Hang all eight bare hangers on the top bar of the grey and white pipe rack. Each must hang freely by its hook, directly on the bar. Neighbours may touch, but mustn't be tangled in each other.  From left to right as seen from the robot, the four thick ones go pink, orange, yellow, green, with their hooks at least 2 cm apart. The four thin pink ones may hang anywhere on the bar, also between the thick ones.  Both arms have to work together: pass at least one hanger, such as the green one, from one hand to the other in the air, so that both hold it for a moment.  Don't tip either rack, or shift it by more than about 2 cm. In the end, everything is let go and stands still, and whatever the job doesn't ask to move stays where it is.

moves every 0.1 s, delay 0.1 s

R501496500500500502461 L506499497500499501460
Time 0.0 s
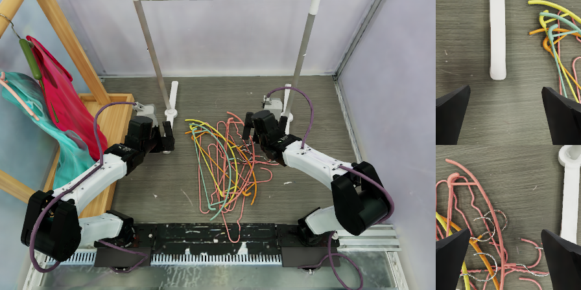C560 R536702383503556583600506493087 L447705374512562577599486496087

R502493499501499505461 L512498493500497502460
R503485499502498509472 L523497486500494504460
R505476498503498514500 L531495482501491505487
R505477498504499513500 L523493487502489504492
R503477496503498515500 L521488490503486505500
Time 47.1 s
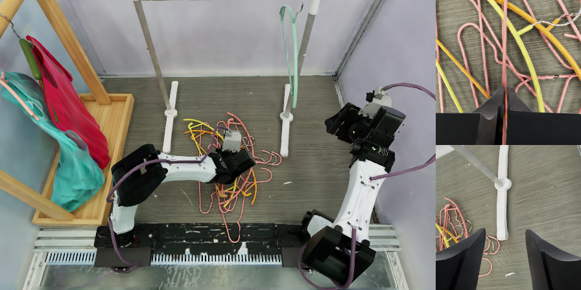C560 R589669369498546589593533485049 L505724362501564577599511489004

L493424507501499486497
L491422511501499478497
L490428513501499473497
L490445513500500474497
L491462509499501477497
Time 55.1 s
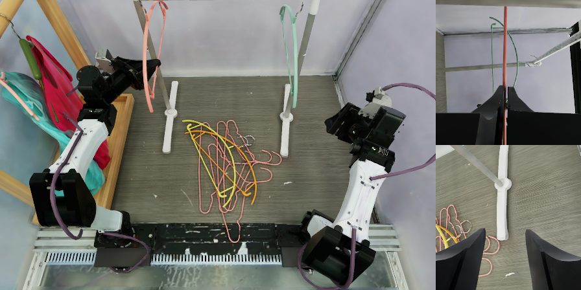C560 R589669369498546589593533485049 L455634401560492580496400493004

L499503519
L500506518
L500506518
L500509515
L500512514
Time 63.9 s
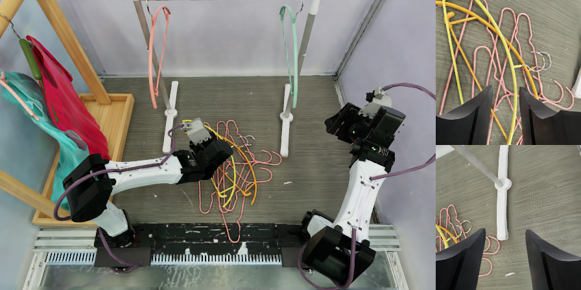C560 R589669369498546589593533485049 L496701365505551586591462518032

L526509501495497516500
L520509500496497514500
L511511498496497514500
L504510499497497513500
L506507501498497512500
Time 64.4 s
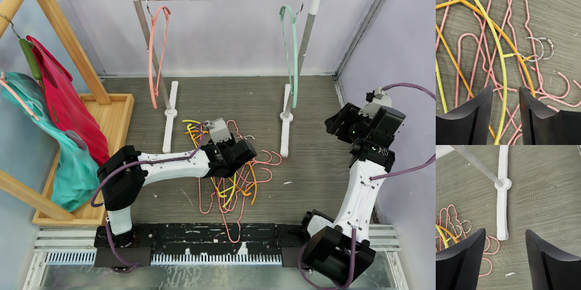C560 R589669369498546589593533485049 L508707365499558582595475519032

L504506500499497510500
L501506499500497509500
L498504499501497507500
L496503500501497506500
L497502500502497505500
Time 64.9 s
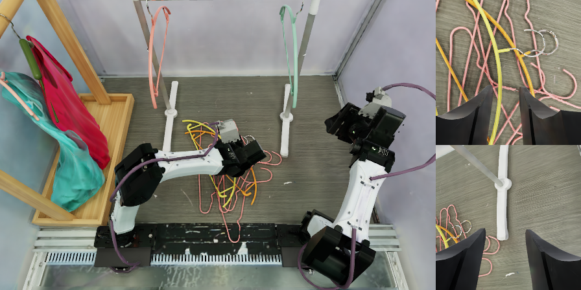C560 R589669369498546589593533485049 L512712365495561579597483519032

L496499500502497505500
L497499500502497504500
L496499501502497504500
L496499501503497504500
L496498501503497503500
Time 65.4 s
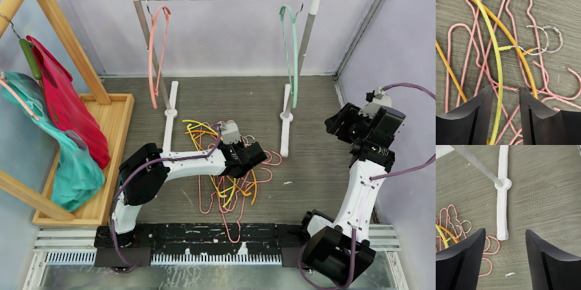C560 R589669369498546589593533485049 L512715365494561579597485520032

L496496501503497503500
L496494501503497502500
L496494501503497502500
L496494501503497502500
L496494501503497502500
L496494501503497503500
L496494501503498503500
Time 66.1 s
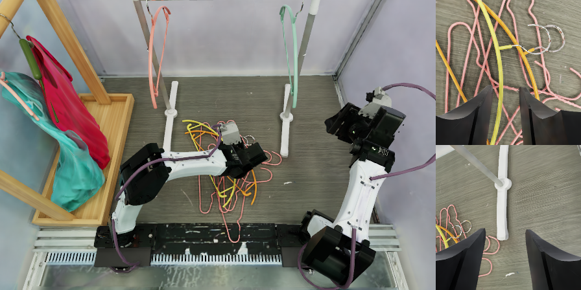C560 R589669369498546589593533485049 L512716365493562579597485520032

L496495501503498503500
L495497501502499503500
L495497501502499503500
L495498500501499503500
L495498500501499503500
L495498500501499503500
L495498500501499503500
L495498500501499503500
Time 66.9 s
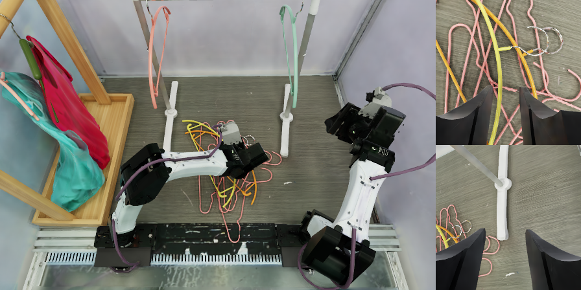C560 R589669369498546589593533485049 L512715365492560579597485521032

L496498500
L497498501
L499498501
hold
hold
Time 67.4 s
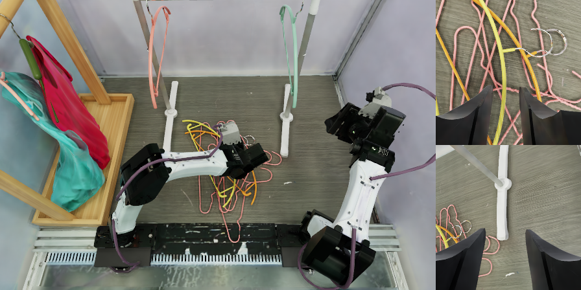C560 R589669369498546589593533485049 L511714365490559580597487521032

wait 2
L502510500
L502518500
L502524499
L501525499
L499524498
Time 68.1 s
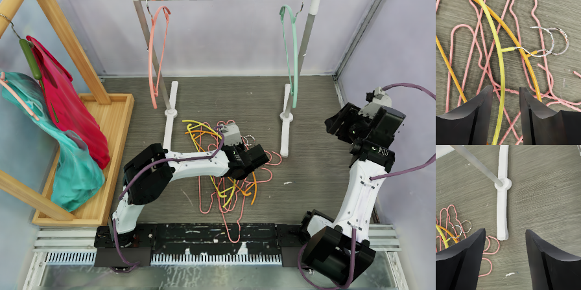C560 R589669369498546589593533485049 L512717366490559580597487521032

L498521498
L498519499
L498518499
L498515498
L497515498
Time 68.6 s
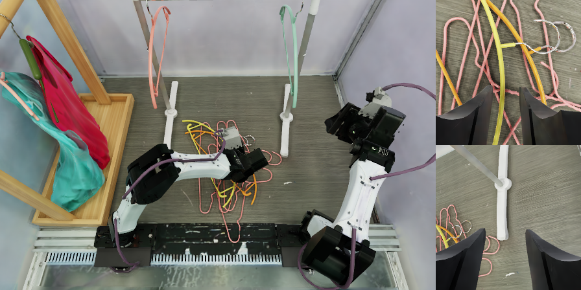C560 R589669369498546589593533485049 L512722366490559580597487521032

L496516498
L496516498
L496514498
L496511498
L496509498
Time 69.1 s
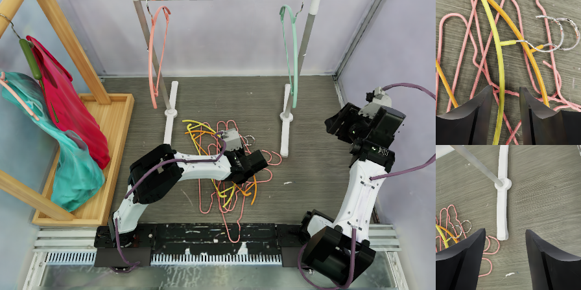C560 R589669369498546589593533485049 L513725366491559580597487521032

L495508498
L495508497
L495508497
L495508497
L495508497
L494508497
L494508497
L495507498
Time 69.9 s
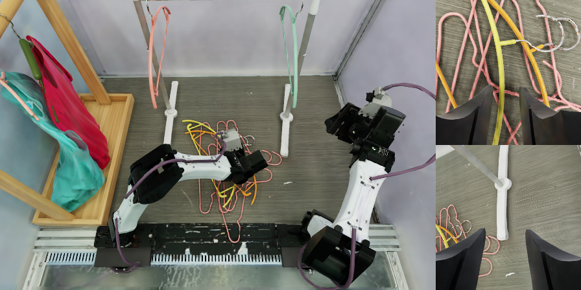C560 R589669369498546589593533485049 L512725366490559580597487521032

L498504499
L498504499
L498504499
L498504499
L498504499
L497504499
L498504499
L497504499
L498503499
L498503499
L498503499
L498503499
L498503499
L498503499
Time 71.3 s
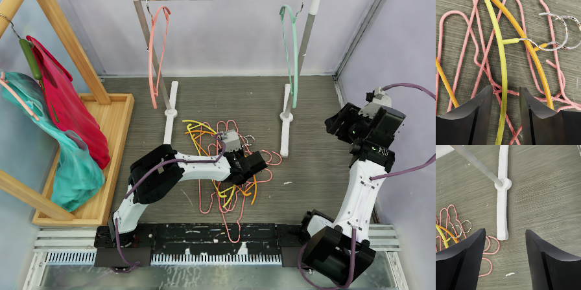C560 R589669369498546589593533485049 L512726365490559580597487521032

L498502499
hold
hold
hold
hold
L500500500500500499468
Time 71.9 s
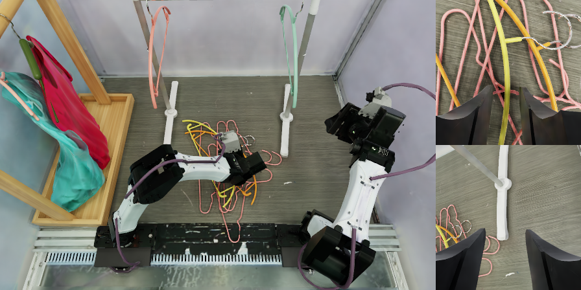C560 R589669369498546589593533485049 L511727365490559580597487521032

L500500500500500499468
L500499500500500499480
L500499500500500499495
L501498500500500499495
L501498500500500499495
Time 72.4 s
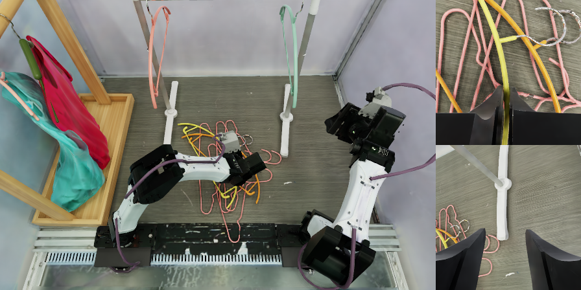C560 R589669369498546589593533485049 L511727365490559580597487522007

L502489500
L502480501
L503464501
L503449501
L509427502502502492495
L512410503504503486495
L510424502504503486495
L513430501504504485495
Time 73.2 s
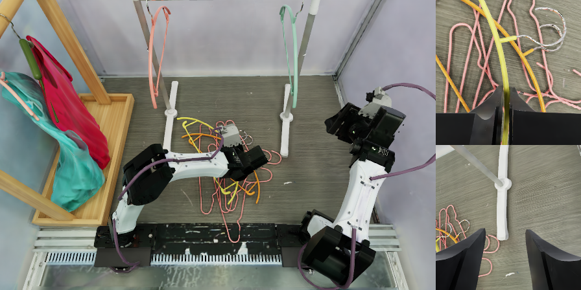C560 R589669369498546589593533485049 L512714366492558581596483521007

L514442500503505485495
L511459499501505489495
L511466499500505491495
L510471500500504492495
L509476500500504493495
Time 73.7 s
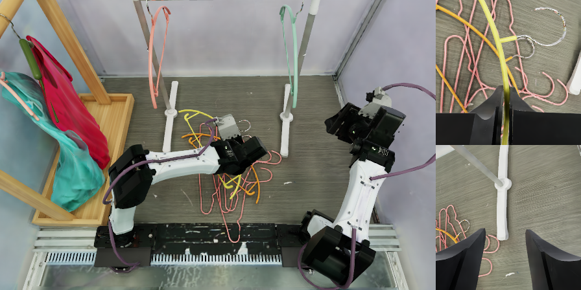C560 R589669369498546589593533485049 L514702366499556583594473519007

L509476500500504493495
L509476501501503494495
L508476501501503494495
L508476501501503494495
L508476501501503494495
L508476501501503494495
L508476501501503494495
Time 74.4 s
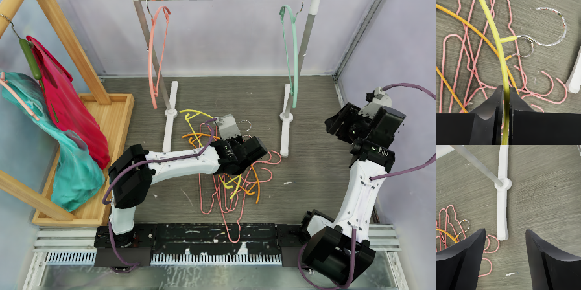C560 R589669369498546589593533485049 L514702366500556583594473519007

L508476501501503494495
L507480502501502494495
L504488501501501496495
L502498501
hold
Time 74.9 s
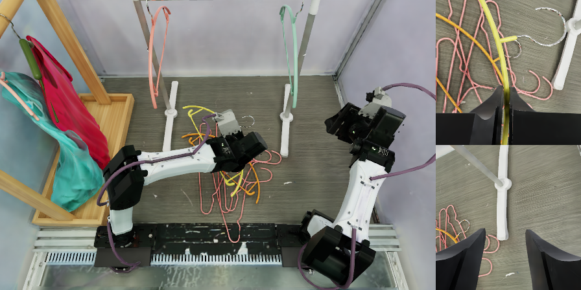C560 R589669369498546589593533485049 L516696366505555583593468516007

L500502501
L500502500
L500502500
L500502500
L500502501
L500502500
L500502500
L500502501
L500502501
L502495501
L504489501
L508474502500501496495
L511464501501502493495
L513459500503504487495
L514454500504506483495
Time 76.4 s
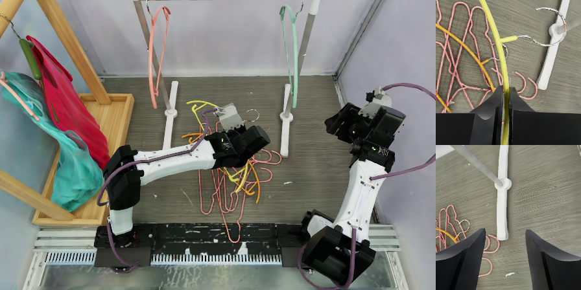C560 R589669369498546589593533485049 L520687367509553584591461515007

L516450500506507478495
L519449502507508475495
L520454503507508474495
L521460503507508475495
L523462504506509475495
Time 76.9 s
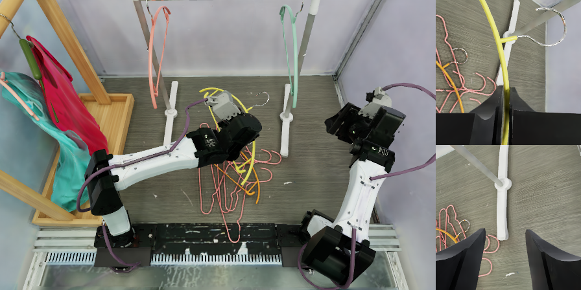C560 R589669369498546589593533485049 L525666366529540587577437503007

L523460506507508474495
L522457507507509473495
L521454507508509472495
L521452507508509471495
L521450507508509471495
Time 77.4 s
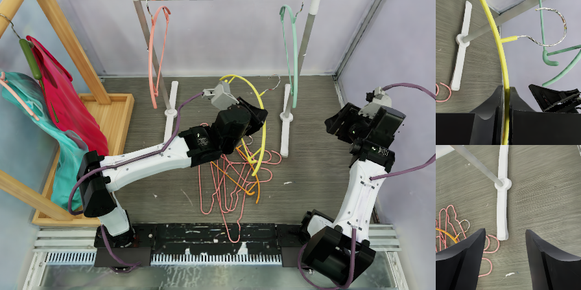C560 R589669369498546589593533485049 L532651368546522586555417492007

L521448508508510470495
L521446510508510469495
L522443515508510468495
L524440519509510468495
L527438528509511469495
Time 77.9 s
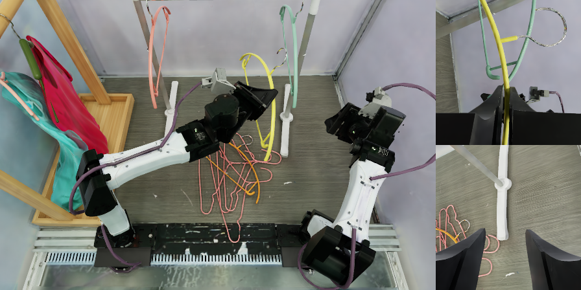C560 R589669369498546589593533485049 L537632372555497583526406480007

L526439534509512470495
L521450536507510476495
L516460535505509482495
L513476527502508489495
L513486522501508493495
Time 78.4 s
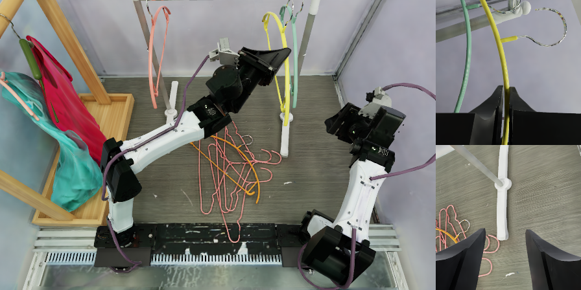C560 R589669369498546589593533485049 L542610386555473579497405469007

L513499516499507498495
L514509514498506500495
L514515511497506502495
L514517510497505502495
L512516508498505501495
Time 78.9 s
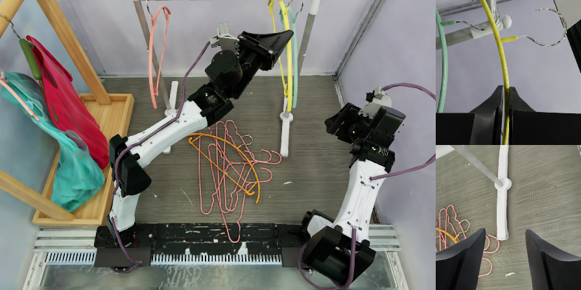C560 R589669369498546589593533485049 L542603390555469577492406468007

L511515507498504501495
L510514506498504500495
L510514507498504500495
L510514506498504500495
L510514506498504500495
L510514506498504500495
L510514506499504500495
L510514506499504500495
L510514506499504501495
L510514507499504501495
L510514507499504500495
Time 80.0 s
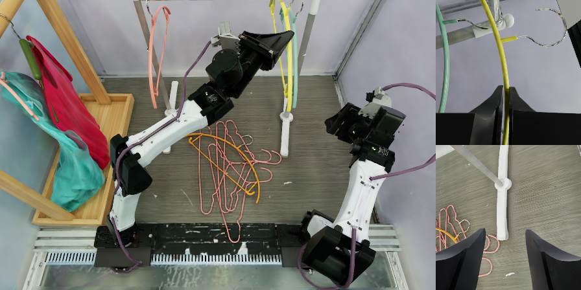C560 R589669369498546589593533485049 L542604390556469577492406468007

L510514507499503500495
L510514507498503500495
L510514506498503500495
L510514506498503500495
L510514506498503500495
L510514507498503500495
L510514507498503500495
L509513506499503500495
L507509504499503500495
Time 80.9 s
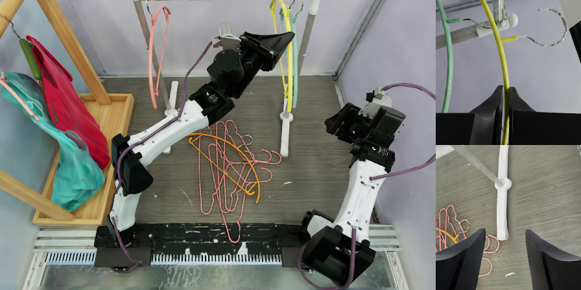C560 R589669369498546589593533485049 L543605391557470577492405469007

L505506503
L505506503
L505505503
L505505503
L505507510
L506508517
L506510523
L507515526
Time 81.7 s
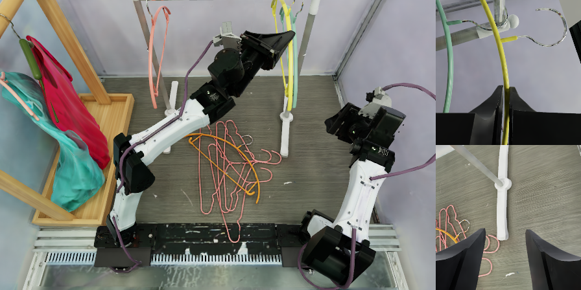C560 R589669369498546589593533485049 L543605393557470576491405469007

L507519525499502502495
L508519523499503502495
L506520520499503501495
L504520518499503500495
L503522514499503500495
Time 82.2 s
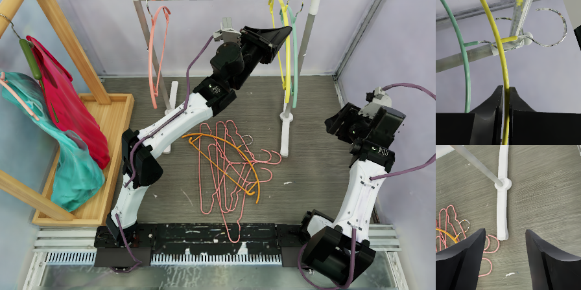C560 R589669369498546589593533485049 L544609401556471577493405469007

L503523511500503499495
L505524509500503499495
L506526508499503500495
L505521505500503499495
L504518504501503499495
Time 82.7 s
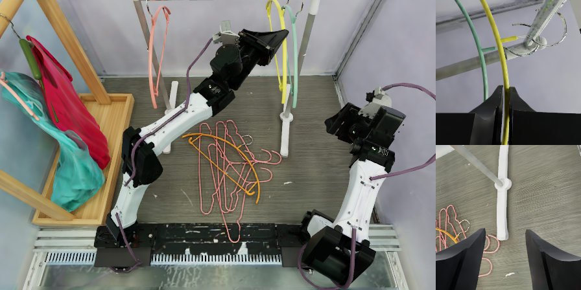C560 R589669369498546589593533485049 L543614404557472577494405470006

L504517504500503499495
L503515504500503499495
L502512503501503498495
L502512503501502498495
L502512503
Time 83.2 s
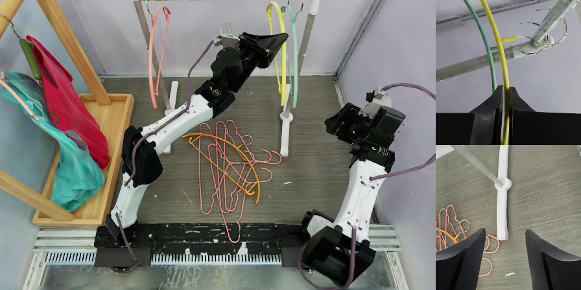C560 R589669369498546589593533485049 L544617405557472577494405470006

L501508502
L501506502
L501507502
L502507502
L501508502
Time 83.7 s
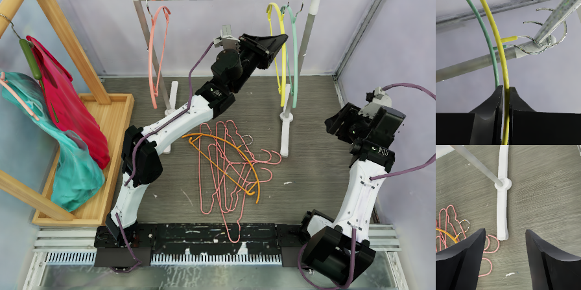C560 R589669369498546589593533485049 L544618405557472577494405470006

L501508502
L501508502
L501507502
L501507502
L501506502
L501504501
L502505501
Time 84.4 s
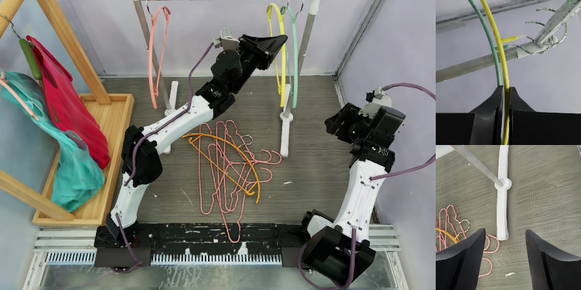C560 R589669369498546589593533485049 L544619405557472577493405470006

L502505501
L502505501
L502505501
L502505501
L502505501
L502506501
L502506502
L501506502
L501504502
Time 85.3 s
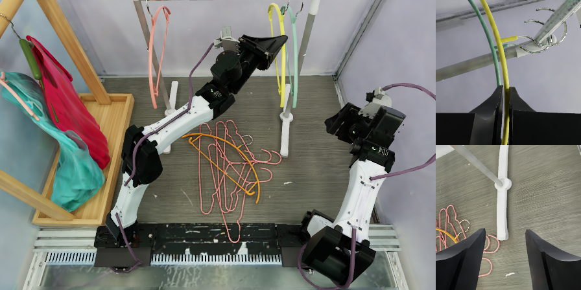C560 R589669369498546589593533485049 L544619405558471576492405469006

L501505502
L501504502
L501505502499500501527
L501505502499500501527
L501505502499500501523
L502505502
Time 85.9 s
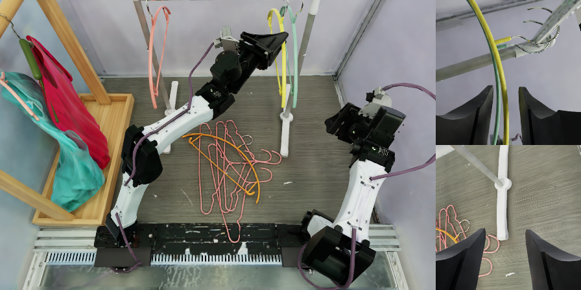C560 R589669369498546589593533485049 L543618405558470576491405469031

L502506502
L502506502
L502506502
L496508498499500501518
L491509495499500501518
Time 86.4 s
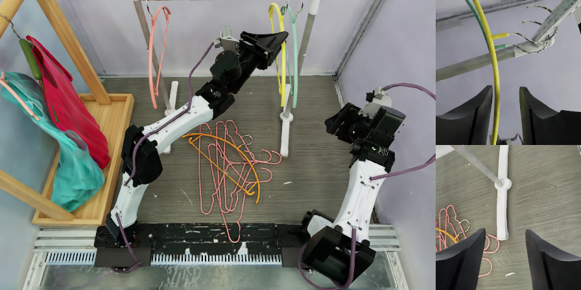C560 R589669369498546589593533485049 L543618405558470576491405469034

L480513486498500502513
L468503475499500502500
L468487473
L469480469503498502500
L473485467503497505500
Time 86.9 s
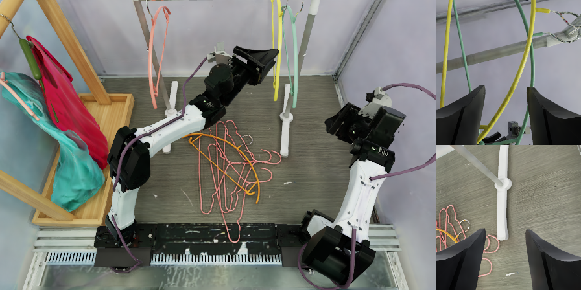C560 R589669369498546589593533485049 L539632402560480577499403476050

L477501469500496510500
L482515470498493516500
L488524470496492521500
L494524477496493518500
L495530478495492521500
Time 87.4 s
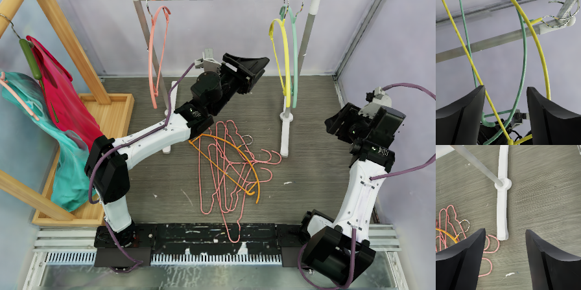C560 R589669369498546589593533485049 L531632391559486579509403477050

L493535480494491524500
L492544476492489528474
L492546471492490530474
L491547471492489531481
L489549473492489532500
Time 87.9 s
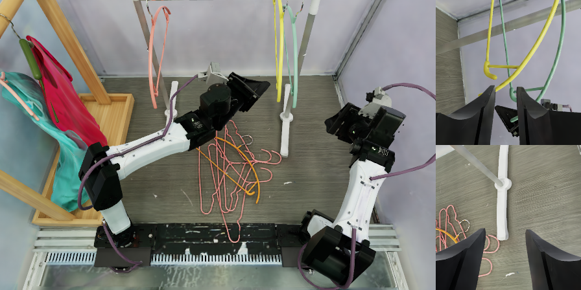C560 R589669369498546589593533485049 L532644382555506583532407485025

L487538483494490525500
L487536483495490525500
L488535483496490525500
L490526486497491521500
L494529482497492523500
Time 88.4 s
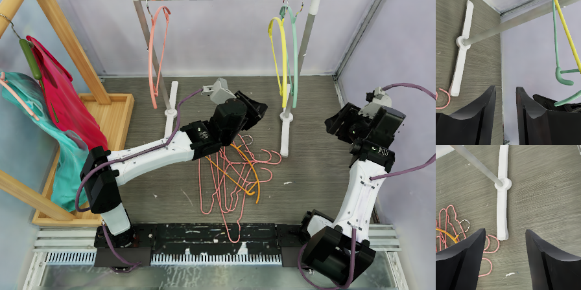C560 R589669369498546589593533485049 L531658374545527585556417497024

L494536483496491526500
L493533488496491523500
L493539484495491525500
L491541482495490525500
L490533486496491521500
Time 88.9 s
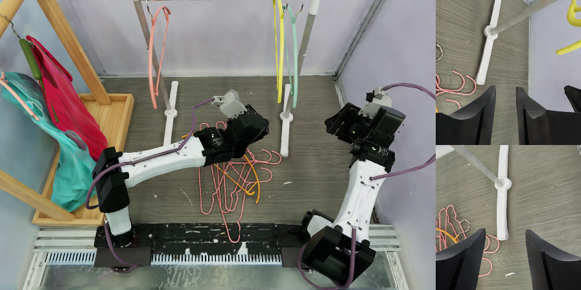C560 R589669369498546589593533485049 L533669368534540585573431504024

L490536483496491523500
L488540482496491524500
L488533485498491522500
L488538482498491524500
L486540481498491525500
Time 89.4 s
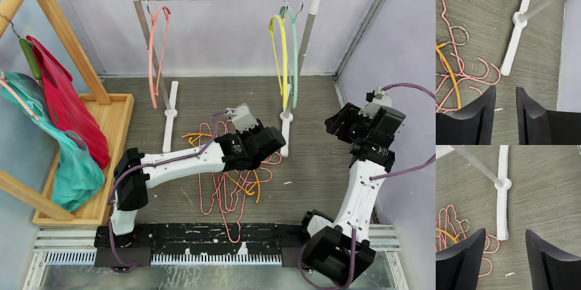C560 R589669369498546589593533485049 L535682361520552583584448512024

L486535484499491523500
L485538484499492524500
L483539483499492525500
L484537484500492524500
L483526488501494520500
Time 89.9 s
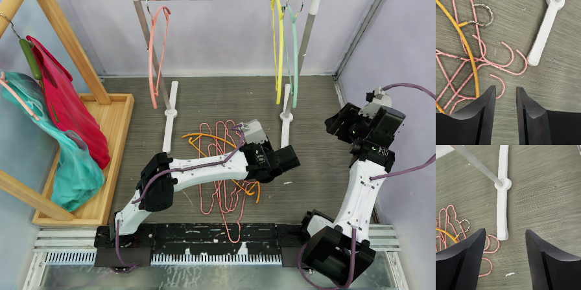C560 R589669369498546589593533485049 L537698355504560580592466521024

L480523490502495518500
L480516494503496516500
L485512496504497513500
L487512496505498513500
L487511496505499512500
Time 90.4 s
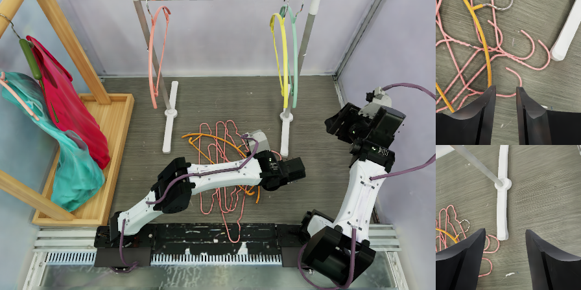C560 R589669369498546589593533485049 L535708352494564577594478526024

L488508497505499511500
L488504499506499510500
L488504500506499509500
L489501500506500509500
L489502500506500509500
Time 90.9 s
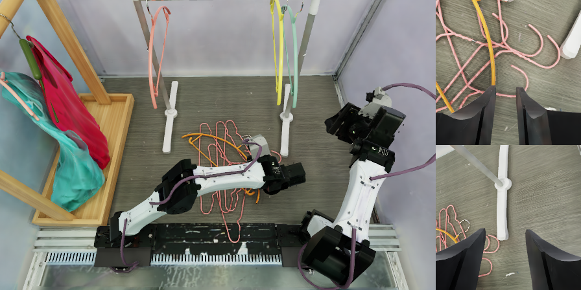C560 R589669369498546589593533485049 L535713351491564576594481527024

L488504500506500510500
L488505500506500510500
L488505500506500510500
L488503500506501509500
L488501500506501509500
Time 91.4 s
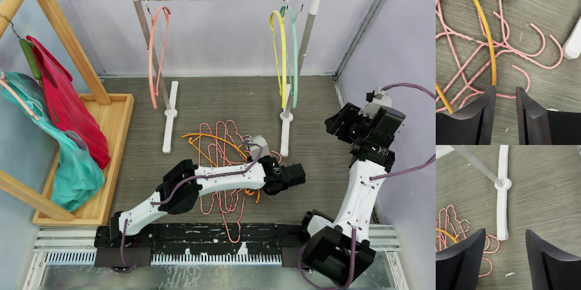C560 R589669369498546589593533485049 L535714351490564576594481528024

L488500500506501509500
L488498499506501509500
L488497500506501509500
L487497500506501509500
L487498499506501509500
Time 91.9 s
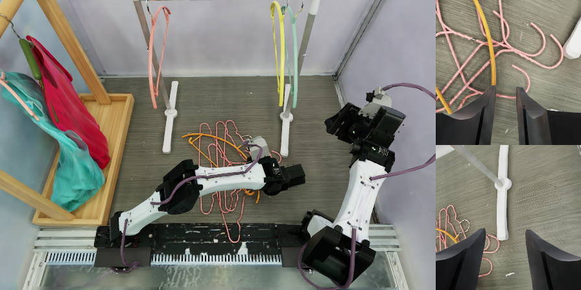C560 R589669369498546589593533485049 L535715351490564576594481528024

L487498499506501510500
L487497500506500510500
L487496500506500509500
L488496500506501509500
L488496500506501509500
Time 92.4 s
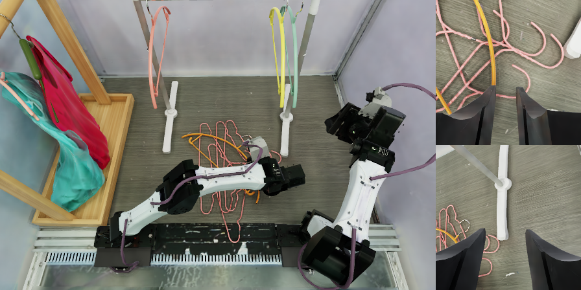C560 R589669369498546589593533485049 L535716351490564576594481528024

L488496500506501509500
L487496500506501509500
L487496500506501510500
L487496500506501510500
L487496500506501510500
